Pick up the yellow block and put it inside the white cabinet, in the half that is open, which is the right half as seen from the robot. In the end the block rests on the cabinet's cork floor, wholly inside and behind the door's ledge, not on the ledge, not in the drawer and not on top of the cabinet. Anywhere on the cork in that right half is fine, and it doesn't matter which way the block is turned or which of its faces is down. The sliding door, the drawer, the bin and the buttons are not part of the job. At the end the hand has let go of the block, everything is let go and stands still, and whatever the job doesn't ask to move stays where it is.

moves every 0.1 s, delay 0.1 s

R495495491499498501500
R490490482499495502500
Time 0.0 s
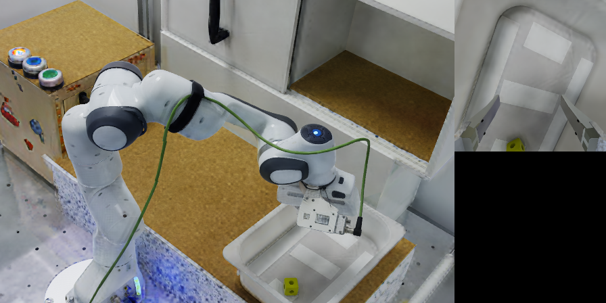C541 R571795520518598507593485465080e447696511

R482489469498491504500
R476488458497487505500
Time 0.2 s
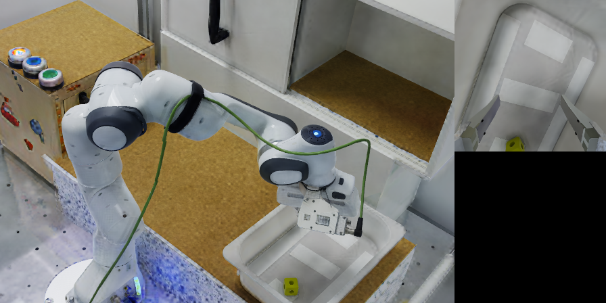C541 R570796518516598506594486468080e447696510

R475487459497487505500
R474491459497485505500
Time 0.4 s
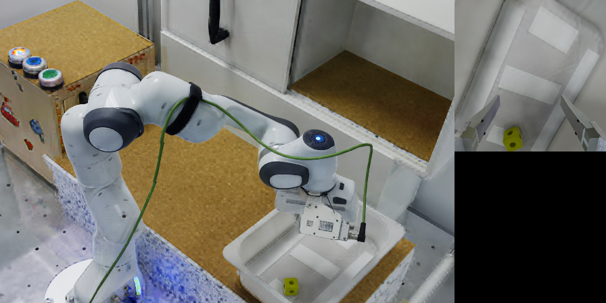C541 R567796511513599505596489475080e446696509

R473497460496483506500
R475500465496484506500
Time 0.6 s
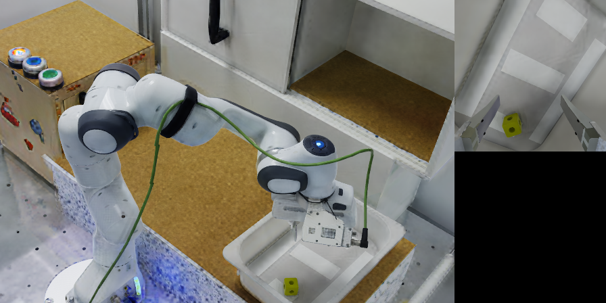C541 R564795505510599505598491482080e445696508

R475504466497485506500
R477505470497487505500
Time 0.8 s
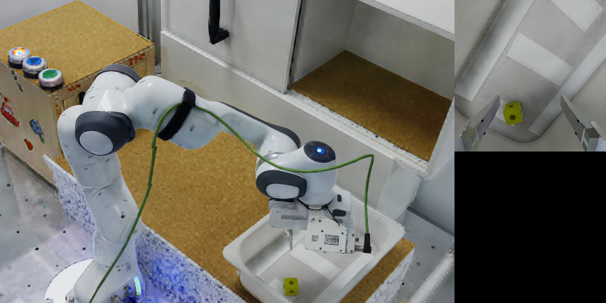C541 R561797500506600503599494490080e444696507

R479506473497488504500
R481507476498490504500
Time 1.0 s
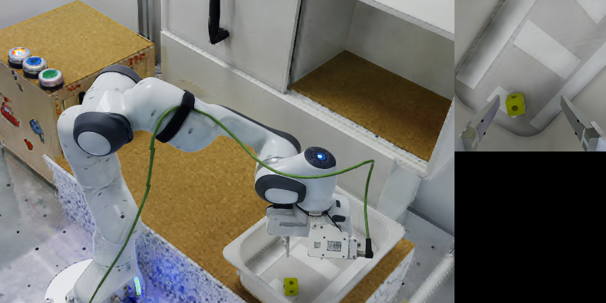C541 R559798495504600502600496496080e444696507

R483505483498492503500
R485504486499494502500
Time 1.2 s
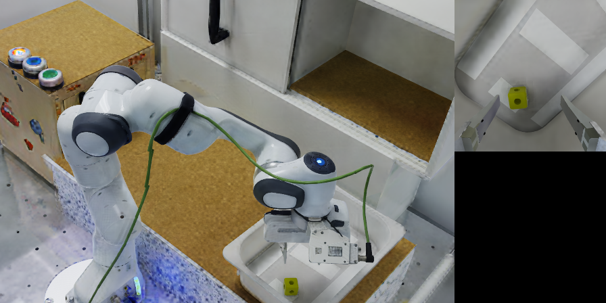C541 R557799493503600502600497500080e444696506

R487503488499495502500
R488503489499496501500
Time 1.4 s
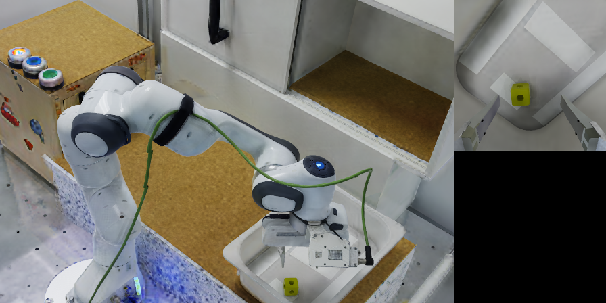C541 R556800491502600501600498502080e444696506

R488503489499496501500
R489503489499496501500
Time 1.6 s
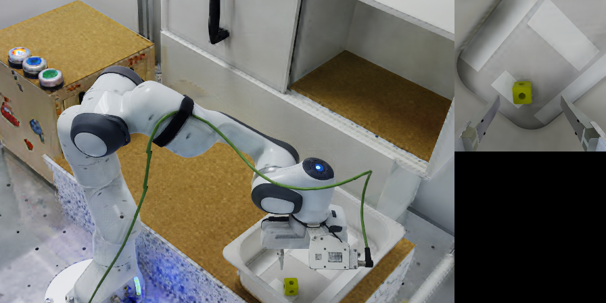C541 R555801490501600501600499503080e444696506

R489503489499496501500
R490503489499497501500
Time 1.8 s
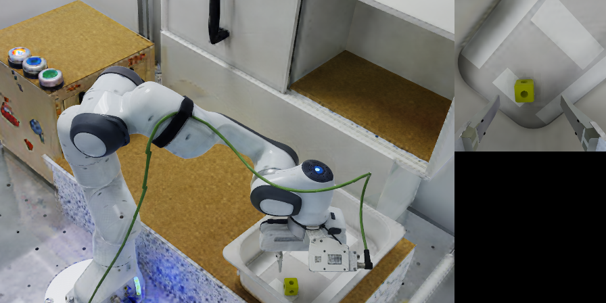C541 R554801489501600501600499504080e444696506

R492501491
R493500494
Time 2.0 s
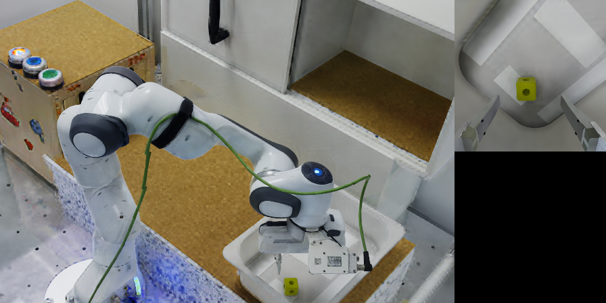C541 R554802488500600501600500505080e444696506

R494499496
R495499496
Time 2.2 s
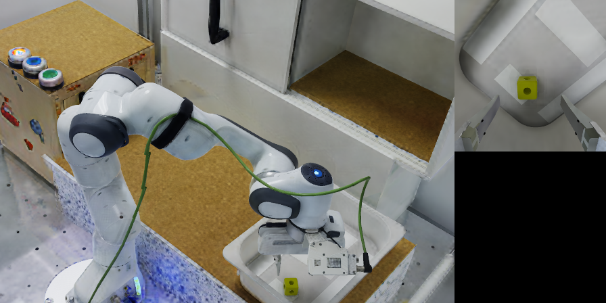C541 R554802487500600501600500505080e444696506

R495499497
R495499497
R495499497
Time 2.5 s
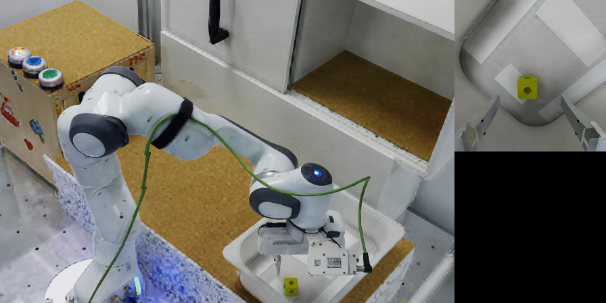C541 R553802487500600500600500506080e444696506

R496498499
R496498500
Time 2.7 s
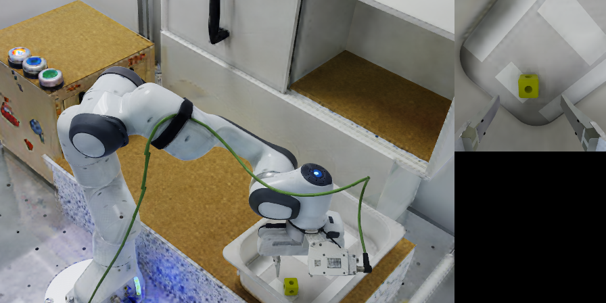C541 R553802486499600499600501506080e444696505

R497497501
R498497502
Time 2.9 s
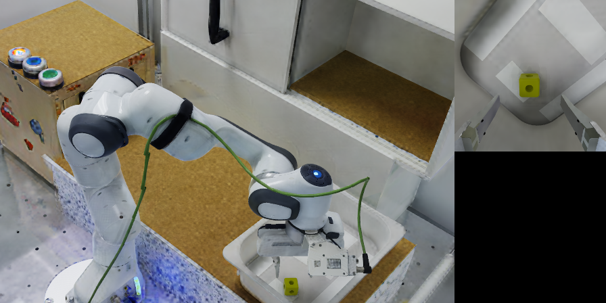C541 R553802486499600499600501506080e443696505

R498497501
R499498501
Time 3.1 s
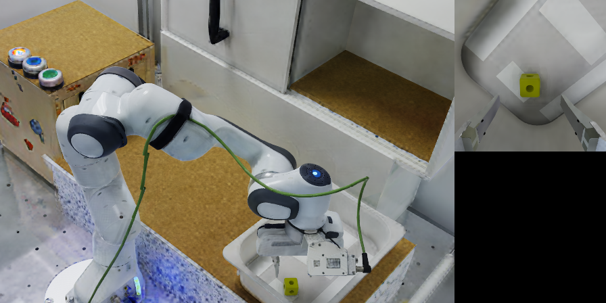C541 R552802486500600500600500506080e443696505

hold
hold
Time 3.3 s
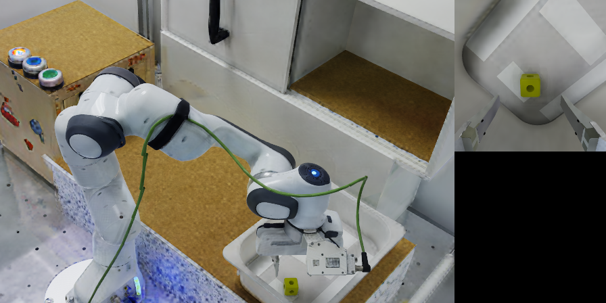C541 R552801486500600500600500506080e442696505

hold
hold
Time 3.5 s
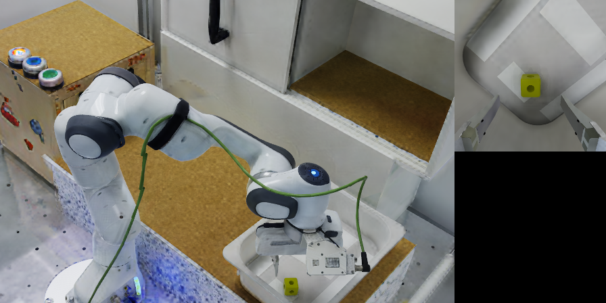C541 R552802487500600500600500506080e442696505

R501511499
R502520499
R503529498
R506535498
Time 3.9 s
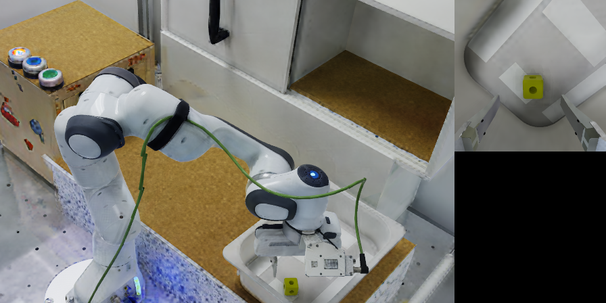C541 R551804487500600501600500507080e442696505

R508534498
R509530499
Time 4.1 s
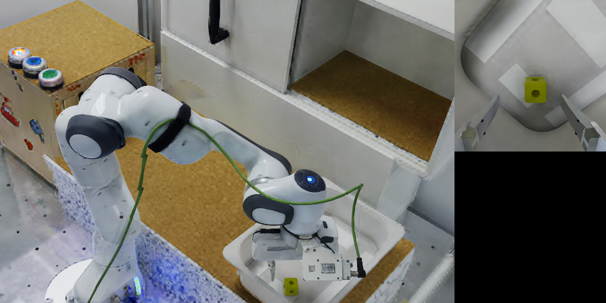C541 R550808486500600500600500507080e443696505

R511522500
R511516501
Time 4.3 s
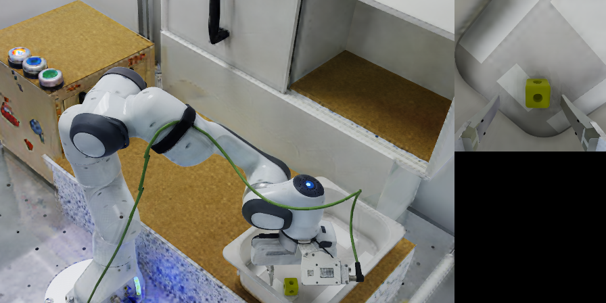C541 R550811486499600499600501507080e445696506

R511511502
R511508502
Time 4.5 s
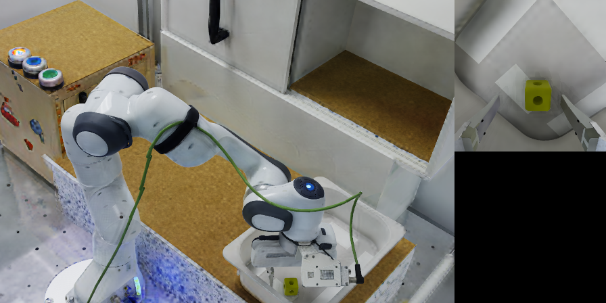C541 R550812486499600499600501508080e446696506

R511507502
R511507502
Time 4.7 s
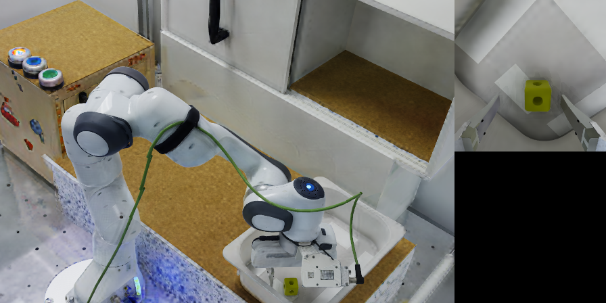C541 R550812486499600499600501508080e446696506

R510507502502501499460
R509507501501501499460
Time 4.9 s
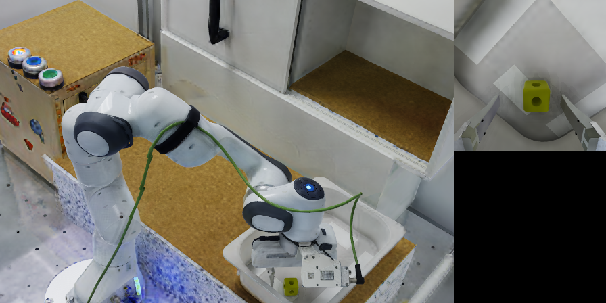C541 R551813486500600500600500507066e447696507

R507505500500501500460
R506502500500500500460
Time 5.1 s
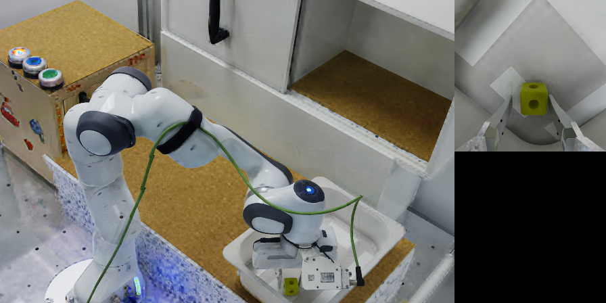C541 R552814486500600500600500507034e448696507

R504499500500500500467
R502499499500500500469
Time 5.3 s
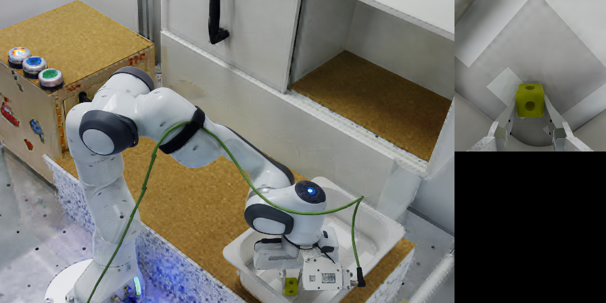C541 R553814486500600500600499507033e449696508

R500499499500500500469
R499499499500500500469
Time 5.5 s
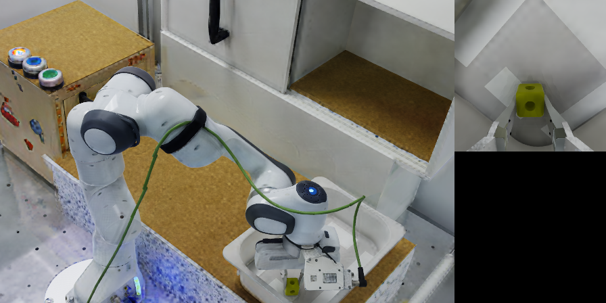C541 R553814486500600500600500507033e450696508

R499492500
R499484500
R499467500
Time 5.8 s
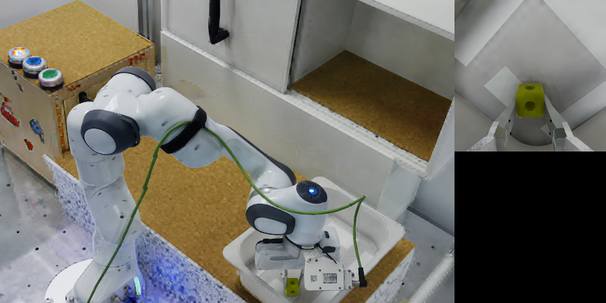C541 R553814486501600500600499506032e450696508

R497451501
R495436502
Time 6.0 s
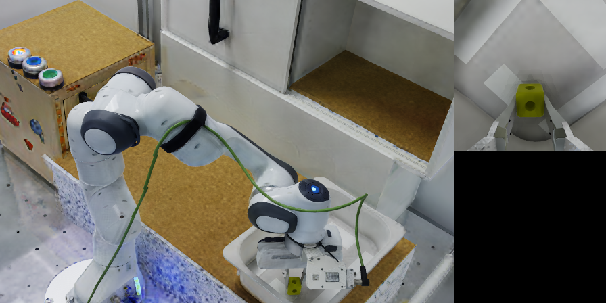C541 R554810485500600500600500506032e449696507

R493426503
R491424502
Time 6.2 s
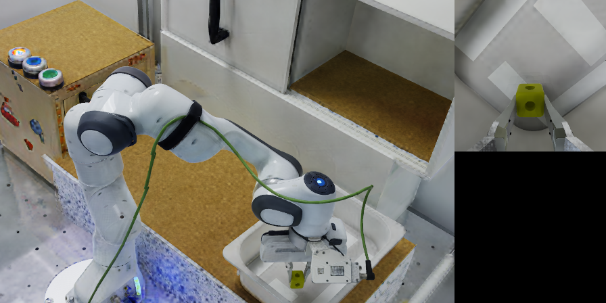C541 R555801486499600502600500507032e446696506

R489426500
R489447498497502500490
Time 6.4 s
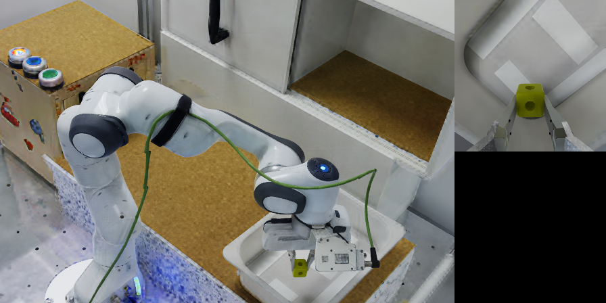C541 R556791487500600503600500508032e442696505

R489468497496502500490
R489485496496502500490
